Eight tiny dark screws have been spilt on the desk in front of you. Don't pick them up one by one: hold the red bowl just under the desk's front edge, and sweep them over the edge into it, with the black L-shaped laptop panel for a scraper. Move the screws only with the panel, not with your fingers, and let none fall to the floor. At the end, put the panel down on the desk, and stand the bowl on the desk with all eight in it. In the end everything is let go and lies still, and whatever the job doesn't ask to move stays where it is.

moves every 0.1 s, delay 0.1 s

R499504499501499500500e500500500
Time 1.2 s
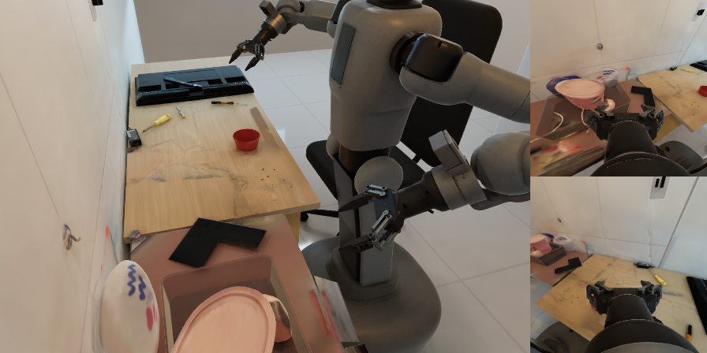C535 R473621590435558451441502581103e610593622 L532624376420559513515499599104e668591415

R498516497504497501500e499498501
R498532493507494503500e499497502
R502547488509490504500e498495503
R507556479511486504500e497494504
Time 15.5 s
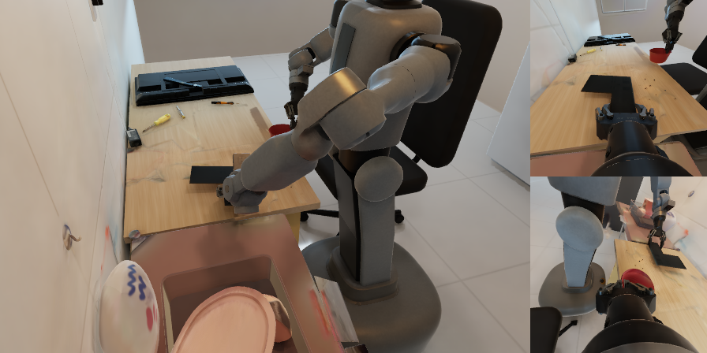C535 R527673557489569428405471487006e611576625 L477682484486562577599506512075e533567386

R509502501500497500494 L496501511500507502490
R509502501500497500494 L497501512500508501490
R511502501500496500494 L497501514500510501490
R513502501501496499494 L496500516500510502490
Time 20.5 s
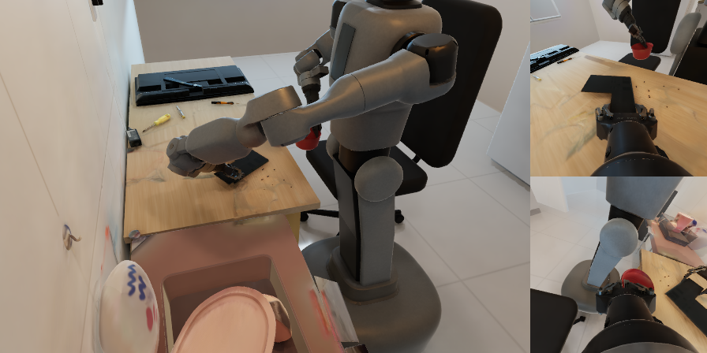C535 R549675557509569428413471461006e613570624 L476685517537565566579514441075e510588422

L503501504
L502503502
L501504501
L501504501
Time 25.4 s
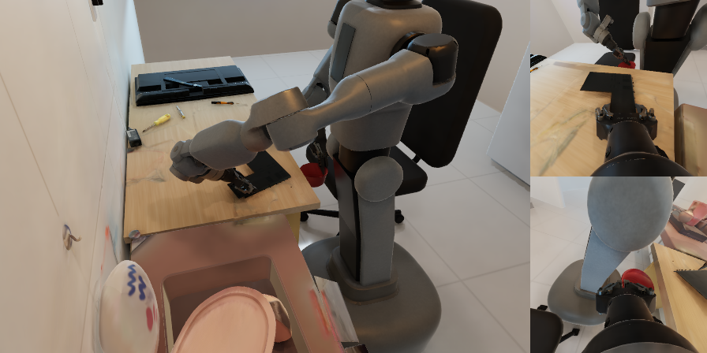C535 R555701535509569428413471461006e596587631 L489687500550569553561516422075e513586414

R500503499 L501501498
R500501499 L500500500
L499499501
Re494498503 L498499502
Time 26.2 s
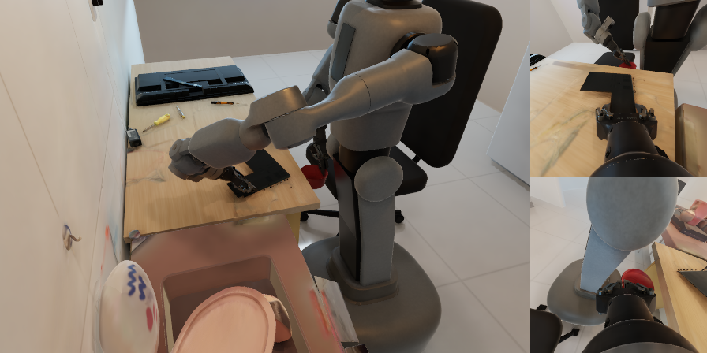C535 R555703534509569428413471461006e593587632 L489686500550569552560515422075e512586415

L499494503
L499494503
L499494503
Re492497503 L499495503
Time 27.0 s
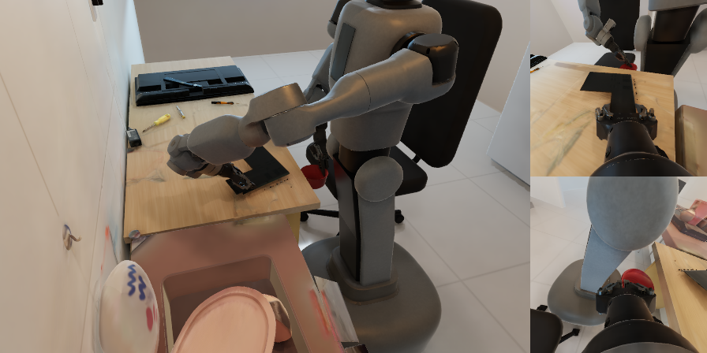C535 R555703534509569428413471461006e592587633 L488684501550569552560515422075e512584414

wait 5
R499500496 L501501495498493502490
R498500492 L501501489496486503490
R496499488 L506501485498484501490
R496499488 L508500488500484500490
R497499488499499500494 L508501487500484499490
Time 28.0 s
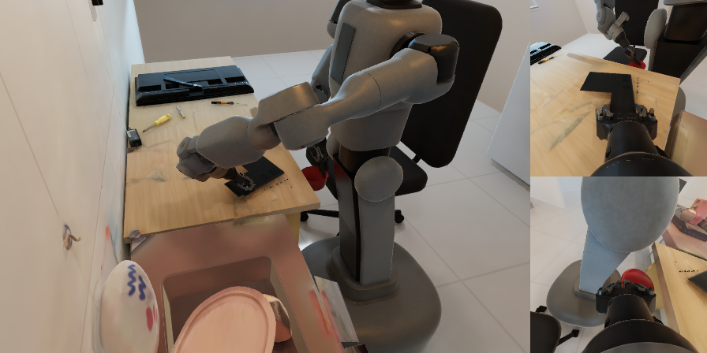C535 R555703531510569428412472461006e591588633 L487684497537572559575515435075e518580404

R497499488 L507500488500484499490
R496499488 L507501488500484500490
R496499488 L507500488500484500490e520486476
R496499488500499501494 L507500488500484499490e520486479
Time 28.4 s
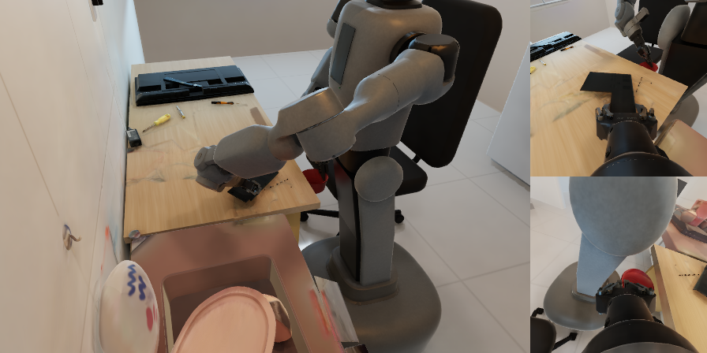C535 R554703527511569428413472460006e591592632 L487684492521572566588515456075e527578392

R497499488 L507500488500484499490
R497499487 L507501487500483499490
R497500488 L507500488501483500490
R496499488 L507500489501484500490
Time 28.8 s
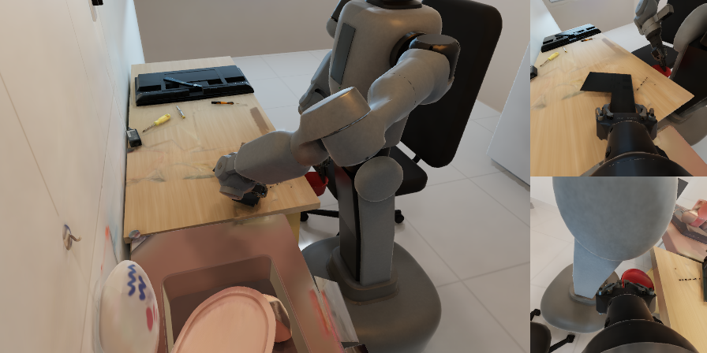C535 R553703523511569428413472460006e591596631 L488684486503572569597515480075e536574383

R496499488 L508500489500484499490e522494484
R496499488 L508501489500483499490e522494486
R497500488500499500494 L506500488500484500490
R497500488 L507503489501484499490
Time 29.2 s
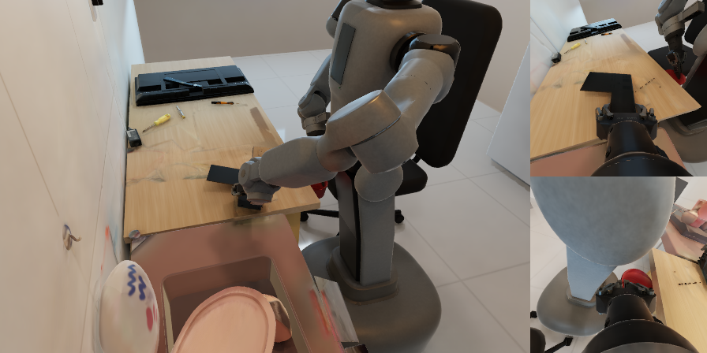C535 R553703518511569429413472459006e591600630 L488684480486572568599515505075e546573376

R496499488 L507505489501484499490
R497499493 L508506494500491499490
R497499493 L506504500
R497500491500499501494 L502504501
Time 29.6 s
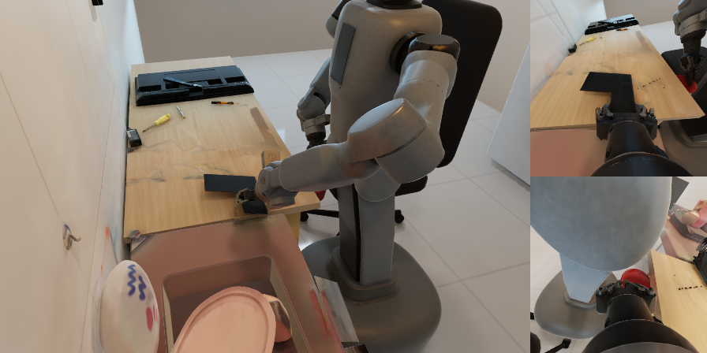C535 R552703515512569428413472459006e590603628 L490685476475572565597515521075e553574372

R496499488 L503506500e493496503
R496499488 L503507500e493496503
R497499492 L505506500
R498499496 L507504500
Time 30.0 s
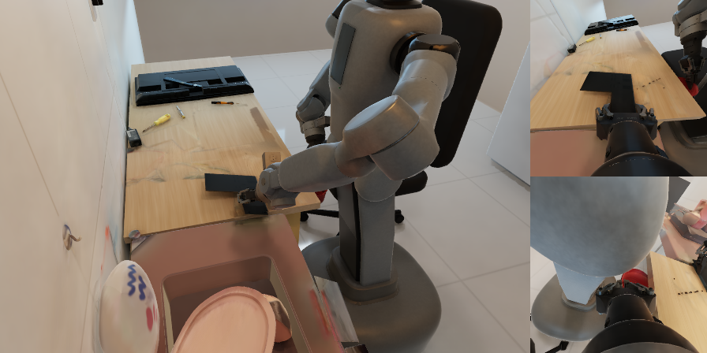C535 R551703511512569429414472458006e590607627 L490686477474572565597515522075e551573373

R499500499 L512504502
L516503504
L513503503499500499490
L513502503e497495501
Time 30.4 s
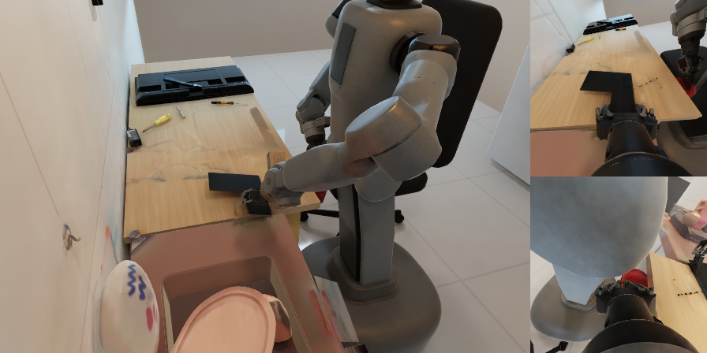C535 R551703510512569429414471458006e590607626 L493687478474572565596515522075e552573373

L514502504e498495501
L512502504
L512502504499500499490
L514501504
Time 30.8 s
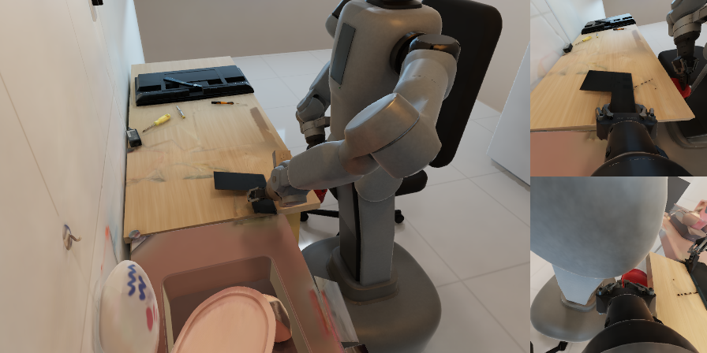C535 R551703510512569429414471458006e591607626 L497687480474572564596515522075e552572373

L512501503
L512502503
L513502503499499500490
L512502503
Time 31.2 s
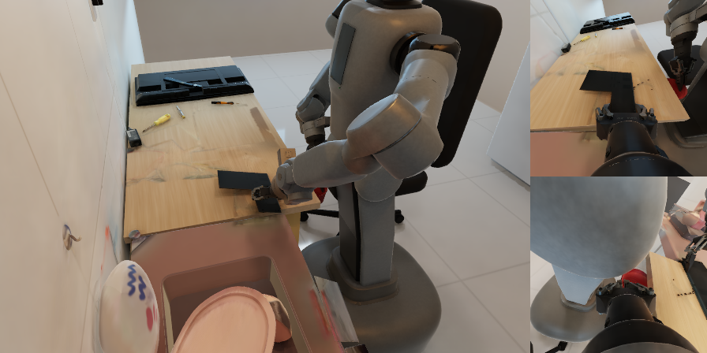C535 R551703510512569429414471458006e591607626 L501687481474573563596515522075e552572373

L513502504e498497501
L514501504499500499490e498497501
L513501503
L513502503
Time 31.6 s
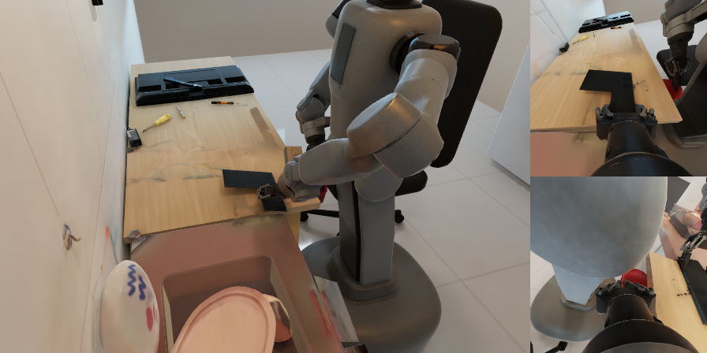C535 R551703510512569429414471458006e591607626 L505687483474574562596515522075e552572373

L513501504
L511502503
L512502503499500499490
L513501504
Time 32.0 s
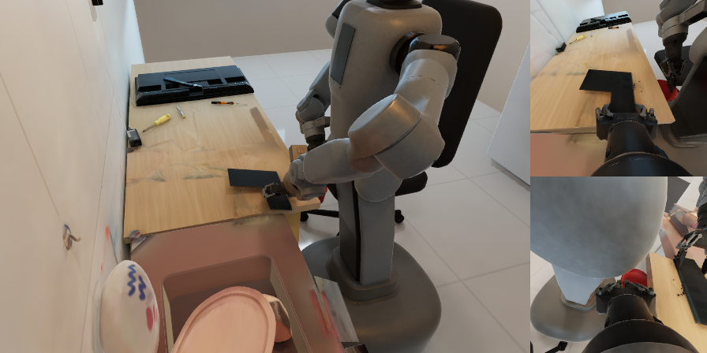C535 R551703510512569429414471458006e591607626 L508687484474574562596515522075e553572372

L512501503
L513502503
L514502504499500500490e496499502
L513501503e495498502
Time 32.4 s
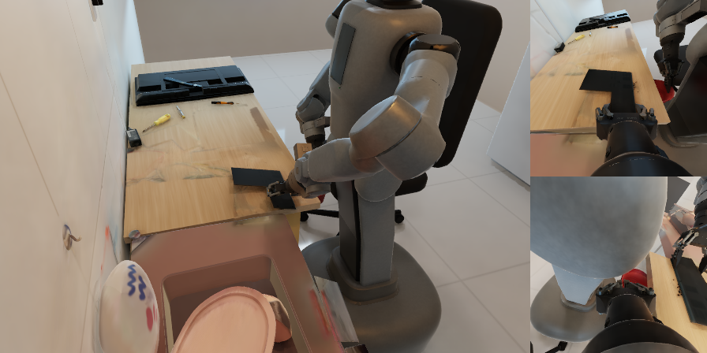C535 R551703510512569429414471458006e591607626 L512687485474575561596515522075e553573372

L514502503
L513502503499500499490
L512502503
L513502504
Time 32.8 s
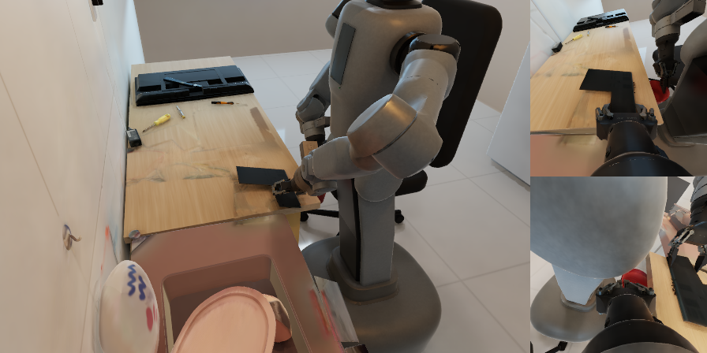C535 R551703510512569429414471458006e591607626 L515687486474575561596515522075e552572373

L515502504499500499490
L513502503
L514502504
L515501504499500500490
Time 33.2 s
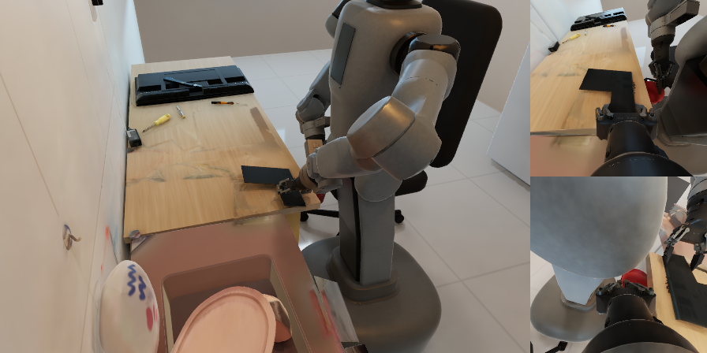C535 R551703510512569429414471458006e591607626 L519687488475576560597515522075e552573373

L513501504e493499504
L514502504e491498504
L514502504499500499490
L512502502
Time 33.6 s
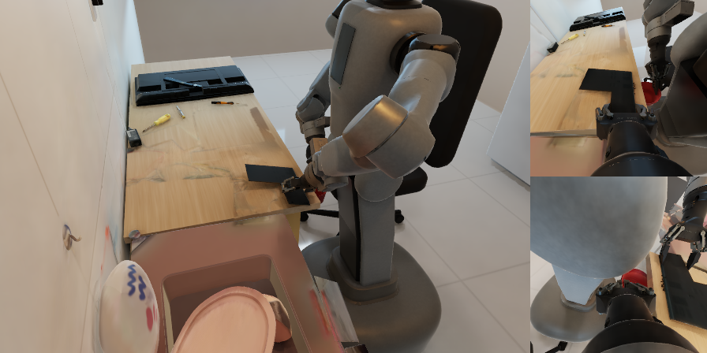C535 R551703510512569429414471458006e591607626 L523687489474576560596516522075e550573374

L514502503
L515501504499500499490
L514502503
L513502503e492500505
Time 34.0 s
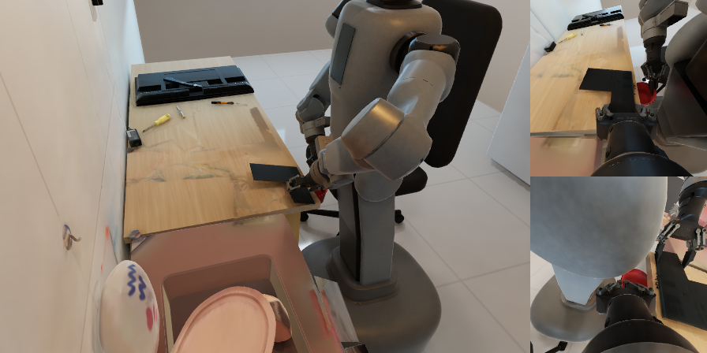C535 R551703510512569429414471458006e591607626 L527687491475577559596515522075e549574374

L513501503e490500505
L512501503499500499490
L510501502
L508501502
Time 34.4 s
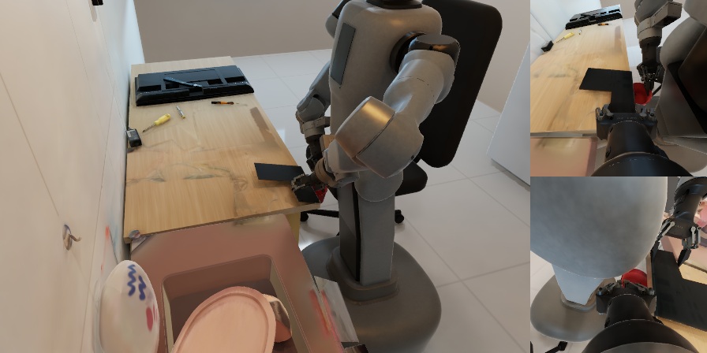C535 R551703510512569429414471458006e591607626 L530687492475577558596515522075e546574376

L502498500
L498496499e495492502
L495496499e495491503
L496495499
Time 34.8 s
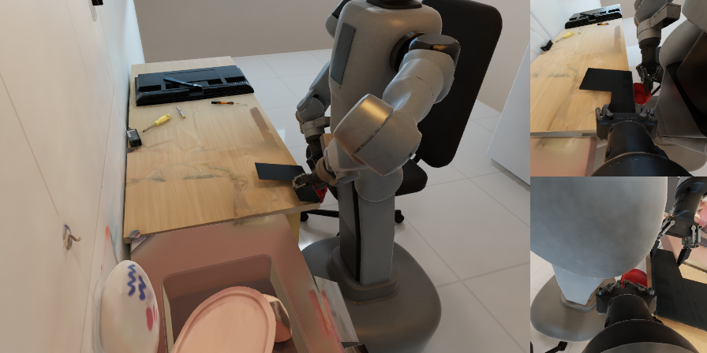C535 R551703510512569429414471458006e591607626 L531686492475578558596514522075e545573376

L496495499
L496495499
L496495500
L497496500
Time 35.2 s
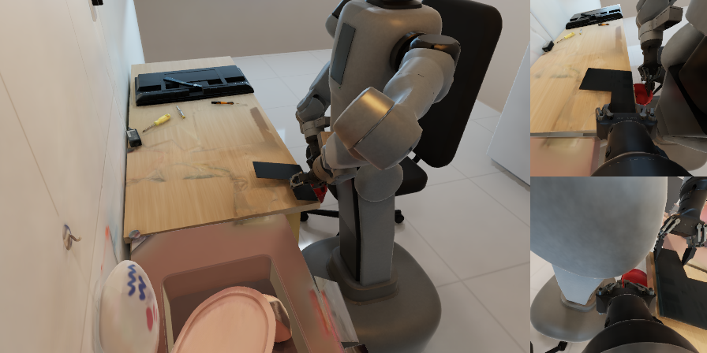C535 R551703510512569429414471458006e591607626 L529685492475578558597514522075e545571376

L497496500
L497496500
L497496500
L497496500
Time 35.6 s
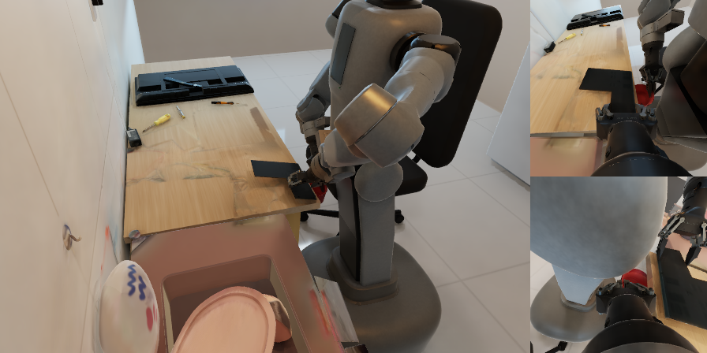C535 R551703510512569429414471458006e591607626 L527683492475578558597514522075e546569376

L497496499
L497496499
L498496500
L498496500
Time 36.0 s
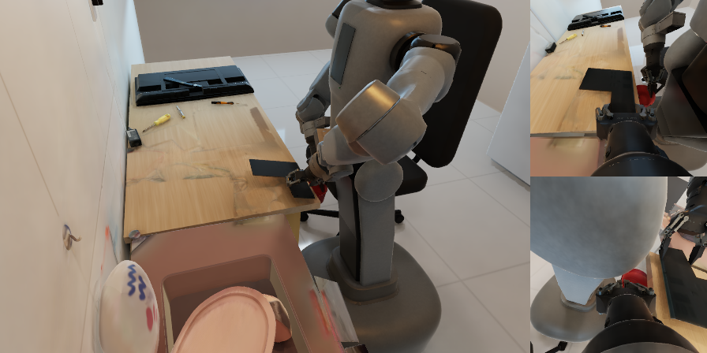C535 R551703510512569429414471458006e591607626 L526682491475578558597514522075e546568376

L497496499
L497497499
L499498500
hold
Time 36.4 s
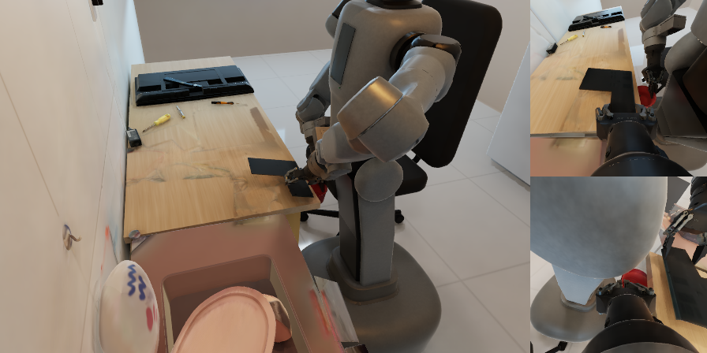C535 R551703510512569429414471458006e591607626 L525681491475578558597514522075e546567376

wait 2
R501500505 L494500499
R502500509 L488500498499500499490
R502501512 L484500498499500498490
R502502513 L483500498
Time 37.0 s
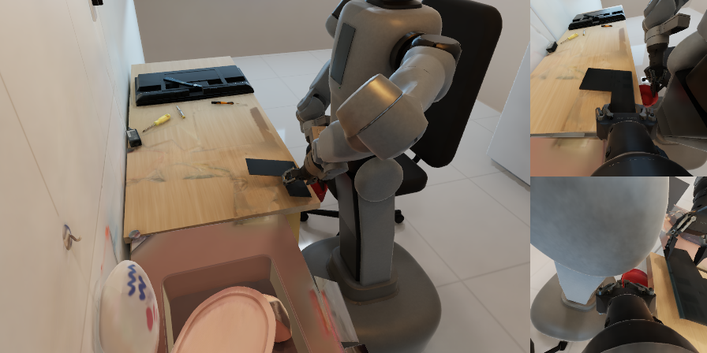C535 R551702512512569428414471458006e591606627 L523681491477578558597513522075e546566376

R502502511 L487500498500500499490
R502502510 L487500498
R502501510 L486500498500500498490
R502502512 L484500498
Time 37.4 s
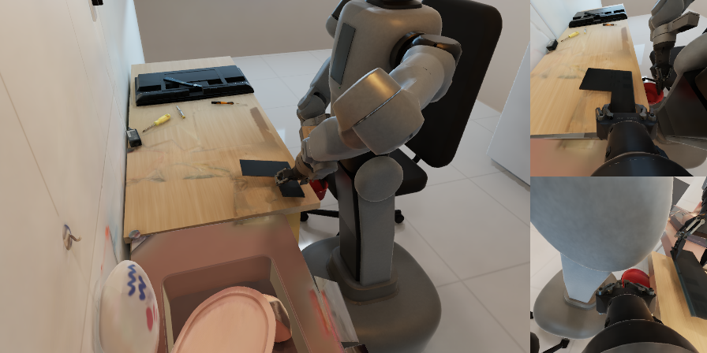C535 R552702515512569428414471458006e590603629 L518681490478579557597511522075e545564377

R502502513500501499494 L483500498499500499490
R502502512 L484500498
R503503513 L483500497500500499490
R503502512 L484501497500500498490
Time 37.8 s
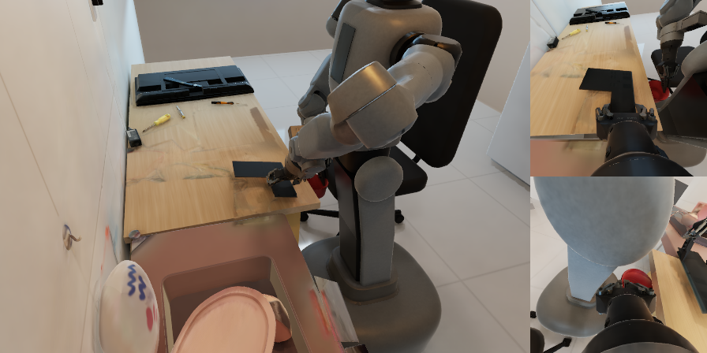C535 R553702519512568428414471459006e590599630 L512680490481580557597508522075e542562379

R502502512 L483501497499499498490
R502502512501501500494 L483500498
R502502512 L484500498500500499490
R503502513 L484500497500500498490
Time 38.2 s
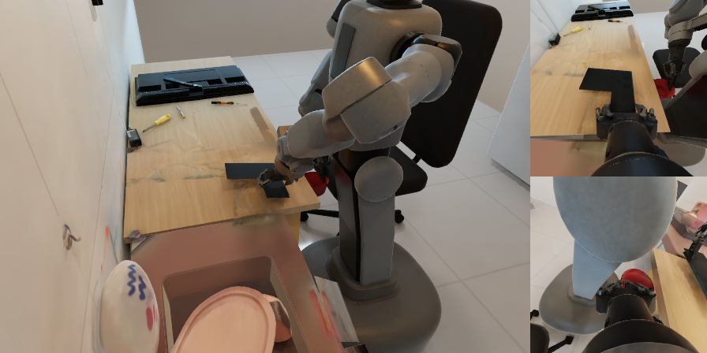C535 R554702523511568428413471459006e591595631 L506681489483581557597505522075e540561380

R502502513 L483500497500500498490
R502502513 L483500498
R502502513501501500494 L483500498499500499490
R502502512 L485500498499500498490
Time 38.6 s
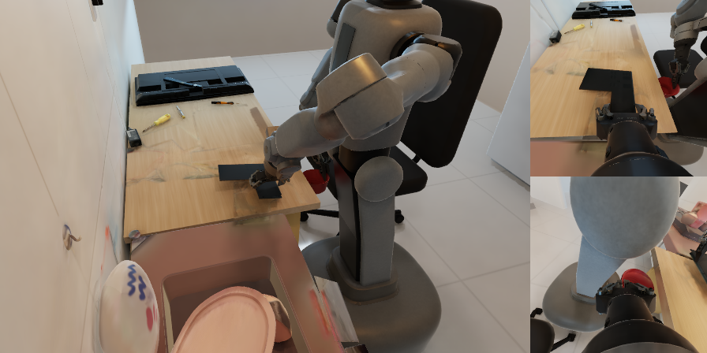C535 R555702527511568428413471460006e591591632 L500681488486581557598502522075e538561382

R502502512 L485501497
R500501513 L484502496500500499490
R500501514 L484502498500500498490
R500501513 L483502498
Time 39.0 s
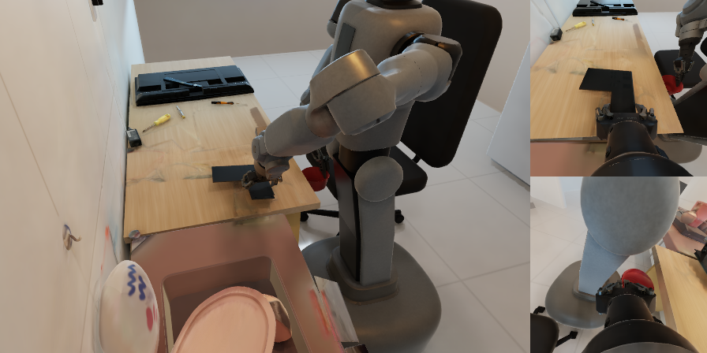C535 R555702531510569428413471460006e591588633 L495681487488582556598500522075e536560384

R500501511 L488502498500499499490
R499500512 L489503498500499498490
R497499515 L488504499
R496499517 L484504498499500498490
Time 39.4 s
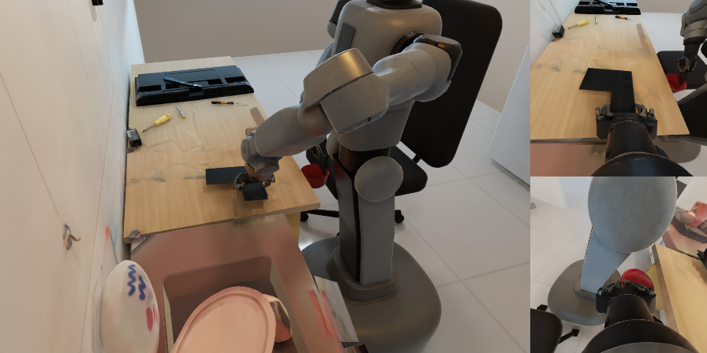C535 R555702535510569428413471460006e590585634 L490681487489582556597497522075e534560386

R497499513 L489503498
R498499512 L489504498
R497498514e489487505 L492507498500500499490
R496499517e486485506 L491508499
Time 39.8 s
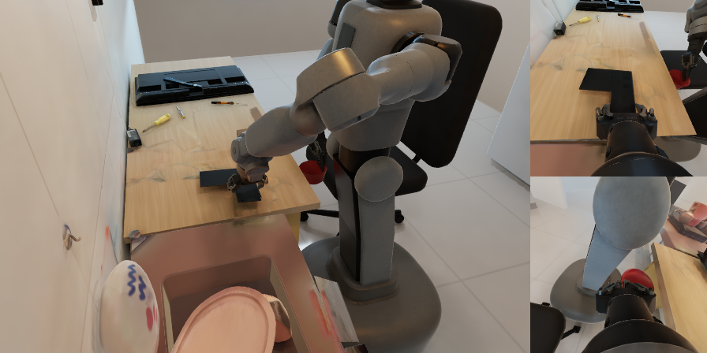C535 R554700539510569428413471460006e589582635 L485683486491583555597496522075e531561388

R498500513 L493506499
R499495508 L496504500
R499488504 L498503501500500499490
R499485502 L499503501
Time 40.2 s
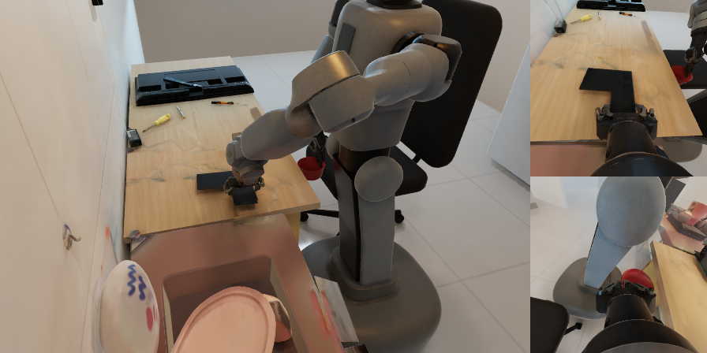C535 R553699543510569428413471460006e586577636 L483685485491583555597495522075e530562389

R500485502e494482502 L498503500
R500485502e494482502 L499503500
R500486502 L499503500
R500486501 L500503500
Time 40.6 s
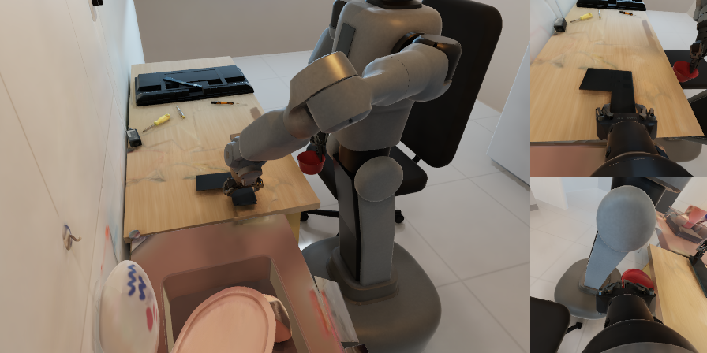C535 R553693544510569428413471460006e586571637 L482686485492583555597495523075e529563390

R500485500 L500503500
R500485500 L501502501
R500486500 L501502500
R500488500 L501503500
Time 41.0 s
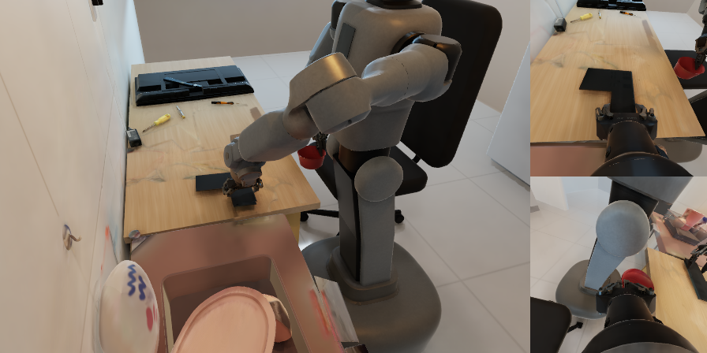C535 R553688544510569428413471460006e588567636 L482686485492583555597495523075e529563390

R500489500 L501503500
R500489500 L501503500
R500491500e514498495 L501502500
R500492500e515500494
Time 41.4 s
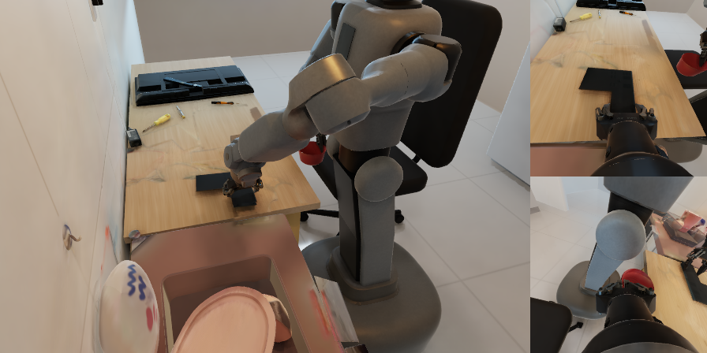C535 R553683544511569428413472460006e592563635 L482687486492583555597494522075e529563390

R497492499 L500502499
R497493499
R500494500
R500494501e513501495
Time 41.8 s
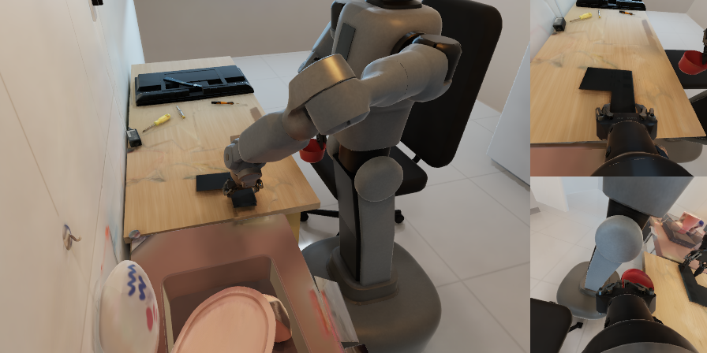C535 R553680544510569428413471460006e596563633 L482687486492583555597494522075e528564390

R500495501e515502494
R497495500
R498495499 L500501500
R499495500
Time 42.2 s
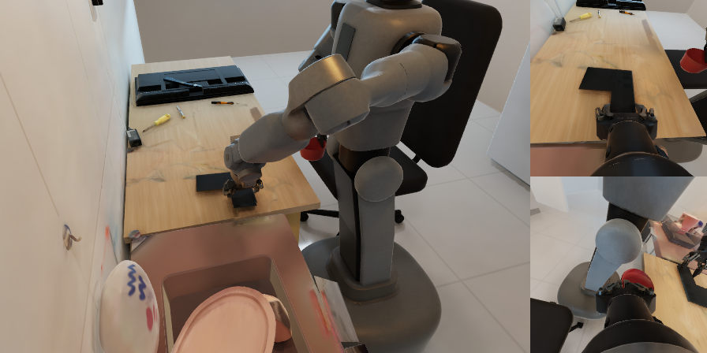C535 R553678544510569428413471460006e600563631 L482687486492583555597494522075e528564390

R500495500e510501495 L500501500
R500495501e512502494
R498495499
R498495500
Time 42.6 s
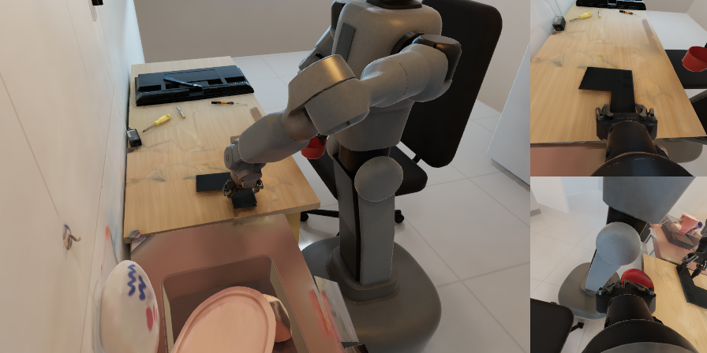C535 R553676544511569428413472460006e603563630 L482687486492583555597494522075e528564390

R499495500
R500496501 L500501500
R500497500e508502496
Re507503496
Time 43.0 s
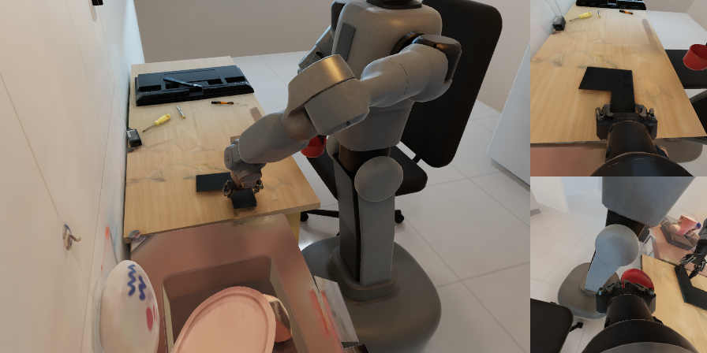C535 R553675544510569428413471460006e604562629 L482687486492583555597494522075e528564390

R498499499
hold
hold
R489501500499503500494e493502504
R462502500499507500494e471505515
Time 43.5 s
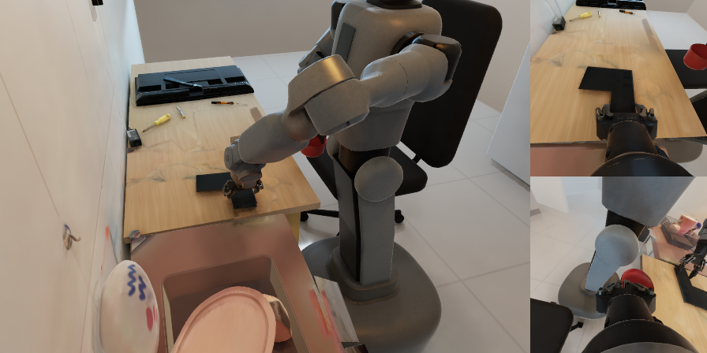C535 R553674544510569428413471460006e605563629 L482688486492583555597494522075e528564390

R431506502501511500494e445509524
R413506500502513501494e431510524
R418505497502512501494e434508517
R444503497501507501494e454506509
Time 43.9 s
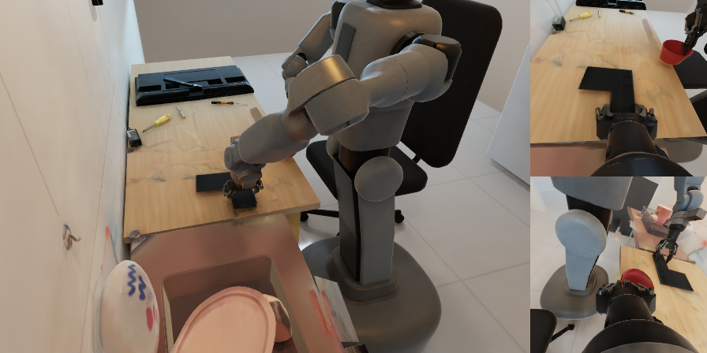C535 R525675542498568427407472476006e585566637 L482688486492583555597494522075e528564390

R476502501e481503503
R493502503
R498501502
R498500502
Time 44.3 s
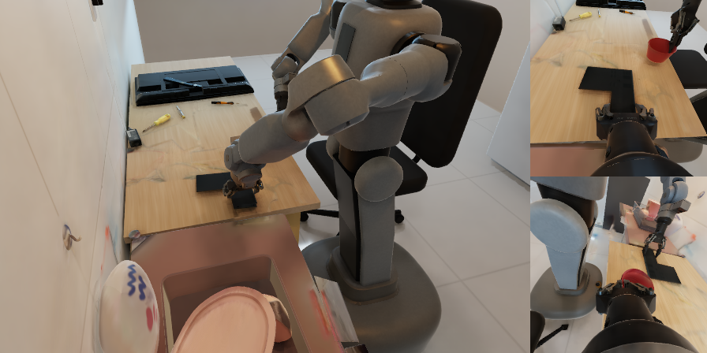C535 R515675542495569427406471480006e575567639 L482688486492583555597494522075e528564390

R498500502
R498501501
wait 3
R500502501
R500504500
R500505500
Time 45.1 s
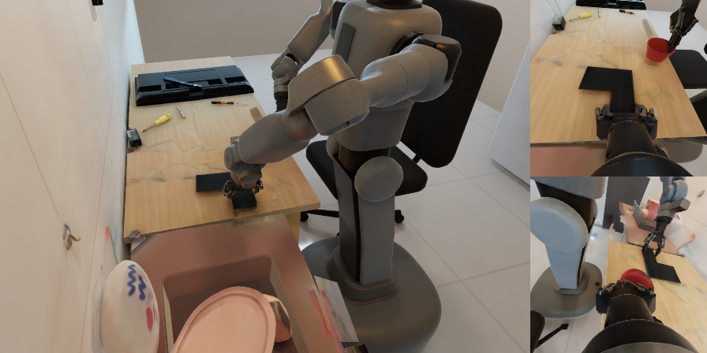C535 R515676542494569428406471480006e574568639 L482688486492583555597494522075e528564390

R501504500
R501504500
R500504500
R500504500e501504500
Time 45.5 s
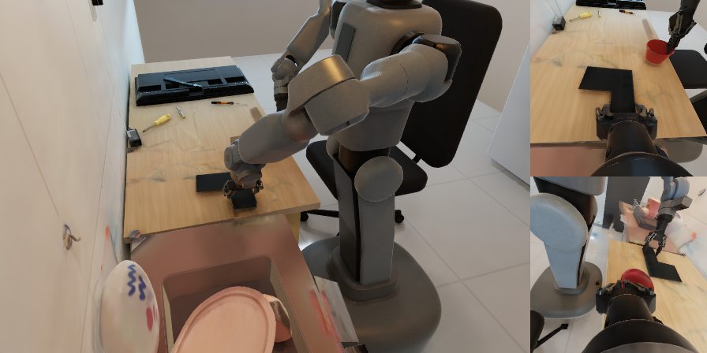C535 R515678542494569428406471480006e573568639 L482688486492583555597494522075e528564390

R500504500e501504500
R500504500
R500504500
R501503500
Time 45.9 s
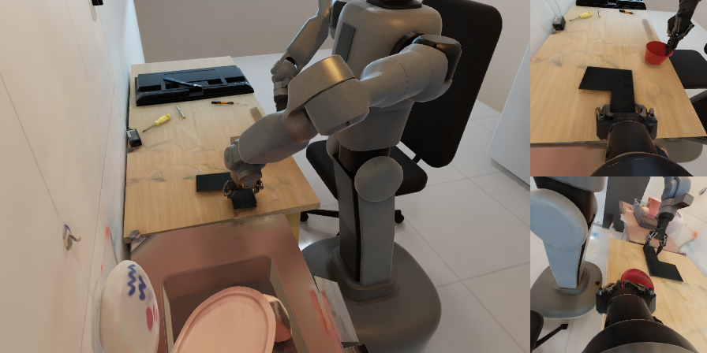C535 R515679542494569428406471480006e572569639 L482688486492583555597494522075e528564390

R501503500
R501505501
R500500500
R500500500500500500494
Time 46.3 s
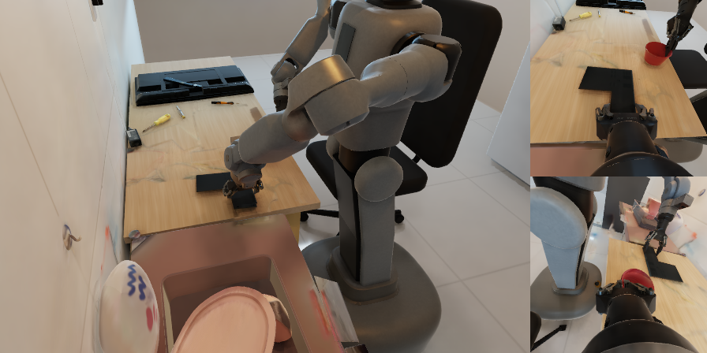C535 R514680542494568427407470480006e571569639 L482688486492583555597494522075e528564390

hold
hold
R501500500500500500524 L500500500500500500516
R501500500500500500524 L500500500500500500516
